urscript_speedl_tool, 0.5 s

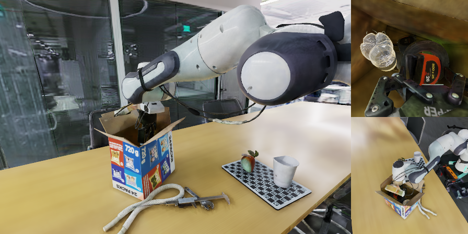R -130 336 696, -9 99 5, 23 -3 97, 88. Camera 489, -1 29 96, 100 2 0

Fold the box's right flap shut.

speedl(in_tool([0.010, 0.002, -0.097, 0.00, 0.00, 0.00]), a=5)
rq_move(12)
